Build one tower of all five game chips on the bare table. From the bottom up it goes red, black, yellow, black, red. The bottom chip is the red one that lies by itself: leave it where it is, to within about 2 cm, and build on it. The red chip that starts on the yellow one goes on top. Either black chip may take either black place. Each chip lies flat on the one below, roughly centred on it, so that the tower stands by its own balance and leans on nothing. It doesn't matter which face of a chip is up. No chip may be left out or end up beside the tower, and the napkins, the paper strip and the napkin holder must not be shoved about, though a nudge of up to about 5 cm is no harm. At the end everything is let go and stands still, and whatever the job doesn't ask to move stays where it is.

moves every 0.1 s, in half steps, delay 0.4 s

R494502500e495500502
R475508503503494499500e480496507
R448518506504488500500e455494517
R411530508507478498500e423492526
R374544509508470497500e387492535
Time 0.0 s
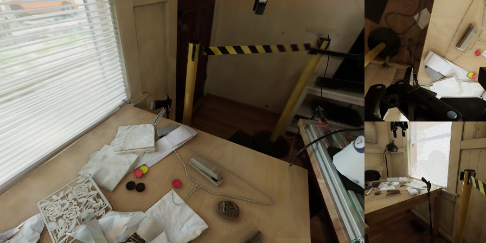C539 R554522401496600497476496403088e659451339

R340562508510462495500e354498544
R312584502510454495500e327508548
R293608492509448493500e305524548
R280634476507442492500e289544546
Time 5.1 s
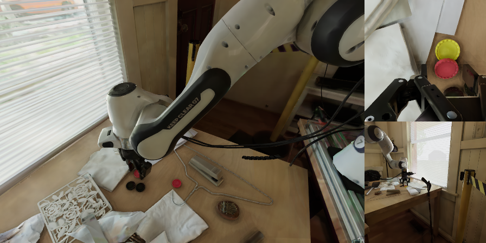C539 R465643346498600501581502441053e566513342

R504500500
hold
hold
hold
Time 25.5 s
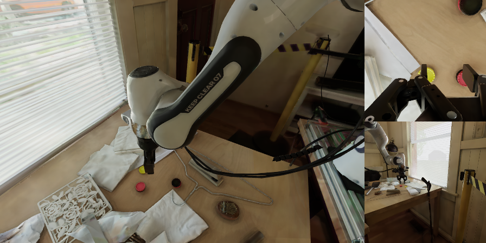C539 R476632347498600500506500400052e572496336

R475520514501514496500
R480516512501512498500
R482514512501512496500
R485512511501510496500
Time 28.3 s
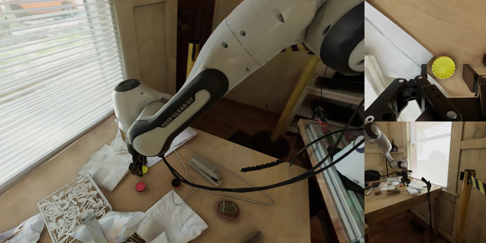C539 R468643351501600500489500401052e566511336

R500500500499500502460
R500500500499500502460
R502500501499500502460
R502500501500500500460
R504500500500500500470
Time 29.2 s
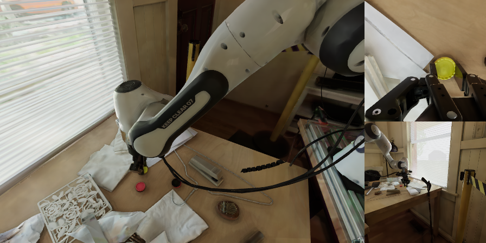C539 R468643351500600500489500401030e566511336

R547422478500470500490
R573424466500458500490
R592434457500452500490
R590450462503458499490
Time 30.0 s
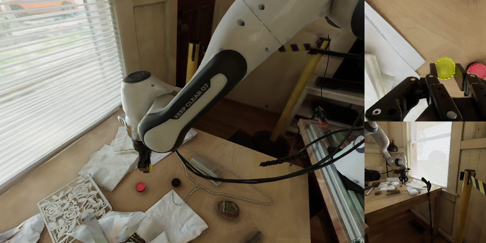C539 R475635347499600500505500400030e570499335

R547488484502474501490
R537492487502476501490
R530496488502476501490
R526498489502478501490
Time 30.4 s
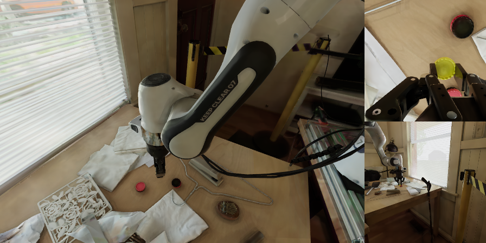C539 R488634342499600500522500403030e575490334

R521496491502480501490
R516494491502482501490
R514494492502482501490
R512494492501484503490
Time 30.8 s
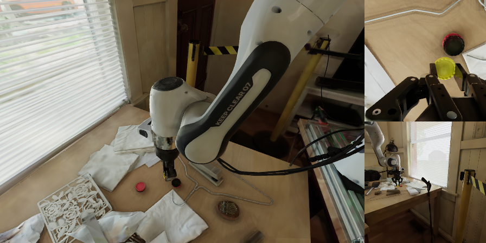C539 R494635340499600500530501405030e576487333

R509492493499484502490
R506490496500486500490
R501488498500488500490
R496486500500490500490
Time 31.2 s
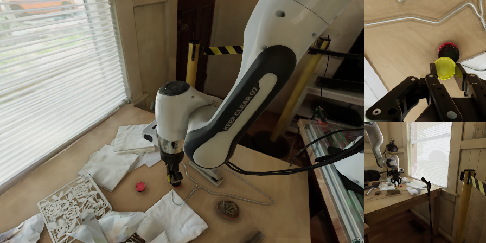C539 R497637338498600500535501406030e577487333

R494486500500492500490
R494486500500492500490
R494486500500492500490
R496488500
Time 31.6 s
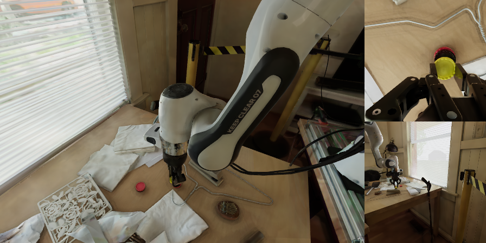C539 R498637338498600500537501407030e577487333

R497490501
R501496503
hold
R504502500
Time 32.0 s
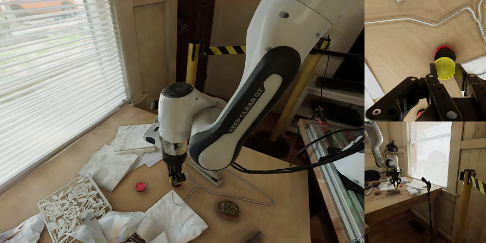C539 R497636338498600500540501408030e577486333

R505502498
R503500497
hold
hold
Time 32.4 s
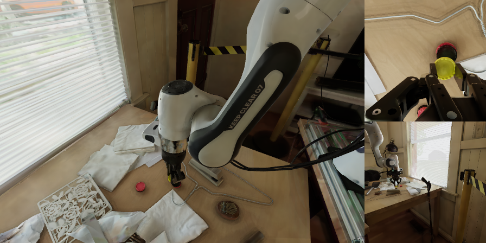C539 R497635338497600500541501409030e578486334

hold
hold
R502506501
R506512500
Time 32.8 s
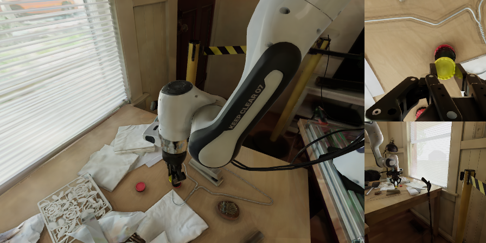C539 R497635338498600500541501409030e578486334

R509516499501502498490
R511520498
R507520498
R507522498501502498490
R507526498
R504524500
R501520498
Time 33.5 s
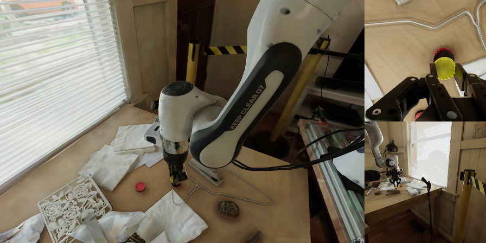C539 R499636338499600500541500409030e578485334

R498516499
R496514499
R496514499
R496514499
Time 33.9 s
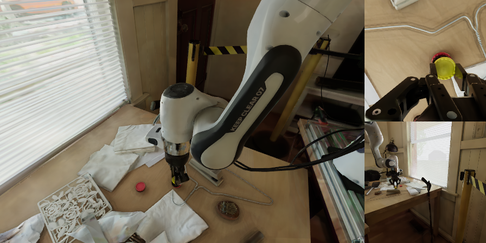C539 R500637338500600500541500409030e577486334

R494514498
R492510499
R490506498
R487504499
R490502498
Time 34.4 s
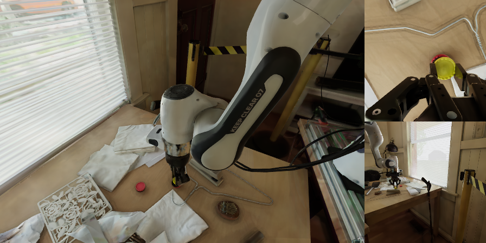C539 R501638338501600500541500409030e577486334

R492500499
R496500499
hold
hold
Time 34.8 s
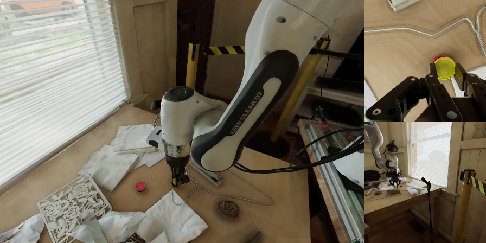C539 R500639338500600500541500409030e577487334

hold
hold
R502500501501500498523
R502502501501500498523
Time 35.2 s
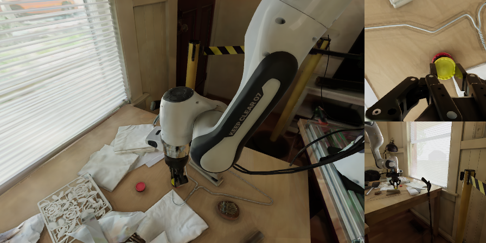C539 R500639337500600500540500408030e576487334

R502484501501500498523
R501468503501500498514
R475454499500510500505
R453444494498520499500
R452446492499522497500
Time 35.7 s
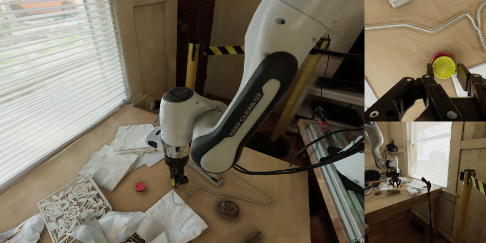C539 R500639337500600500540500408047e576487334

R440458489500526496500
R429472489500528496500
R433486491500526496500
R426506492500526496500
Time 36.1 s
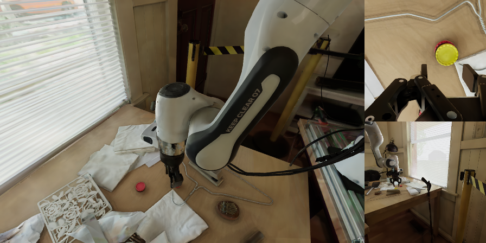C539 R493634337497600500533501406052e577487333

R427518495500526496500
R429524496500526496500
R447520499500518494500
R457524500500516494500
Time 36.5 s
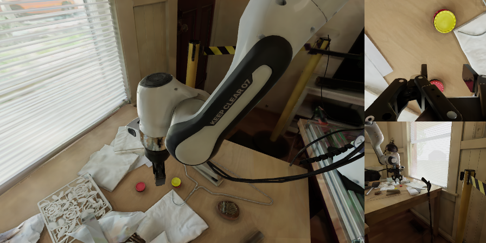C539 R483630335497600500520501402052e575490331

R465526501500514496500
R471526502500514496500
R478524502500512496500
R481520503500510494500
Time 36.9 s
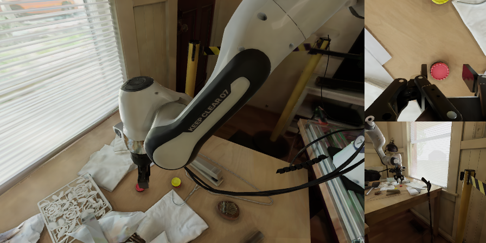C539 R475632333497600500510500401052e572496330

R483514504502508494500
R485512505502508494500
R486512503500508496500
R488512504500508496500
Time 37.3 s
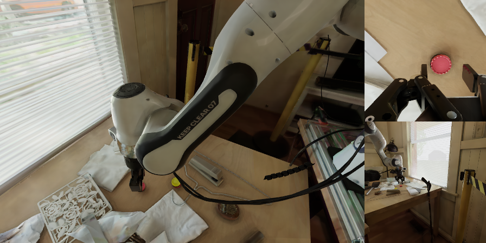C539 R470636333496600500503500400052e569503329

R493510506500506494500
R497506507500504494500
R502502507500502494500
R503500508
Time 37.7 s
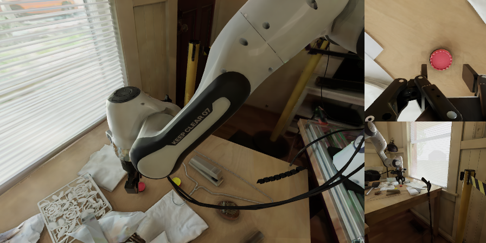C539 R467638332496600500499500400052e568506329

R505498509
R505498509
R504498506
R503498503
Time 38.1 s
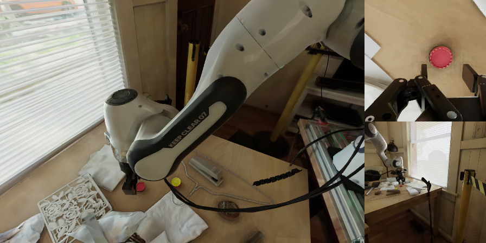C539 R466639332496600500498500400052e567508329

hold
hold
hold
hold
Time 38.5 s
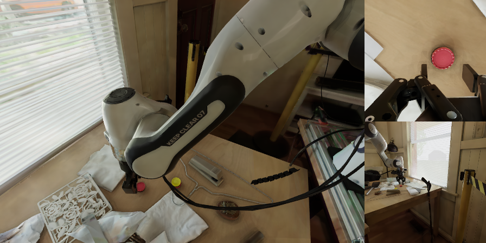C539 R467639333498600500498500400052e567508329

R504508501
R508514501
R510518502
R513518501501500498500
R511516500
R509514499
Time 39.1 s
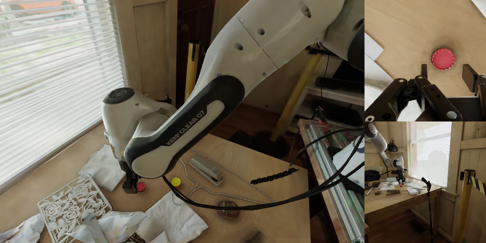C539 R467639333499600500498500400052e567509329

R509514499
R504510500
R503506499
hold
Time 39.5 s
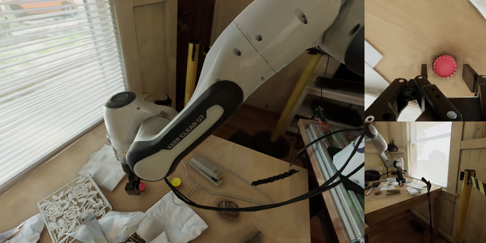C539 R469642333501600500498500400052e567510329

hold
hold
R499498497499500502460
R499498497499500502460
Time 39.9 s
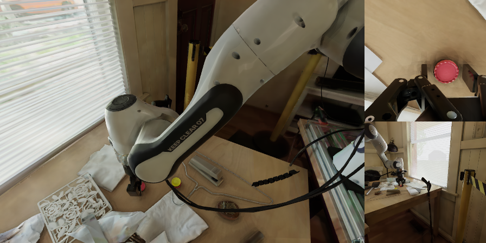C539 R470643333501600500498500400052e567510329

R499498497499500502460
R499498497499500502461
R501498498499500502469
R501500498500500500469
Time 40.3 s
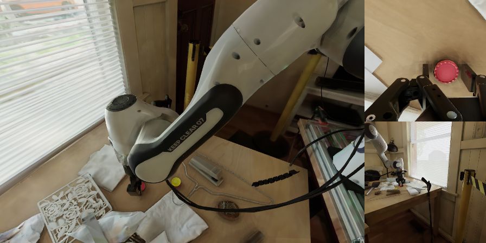C539 R470643333501600500498500400044e567510329

R503484497500500500469
R505470498
R533438504500484500490
R563408510500466500490
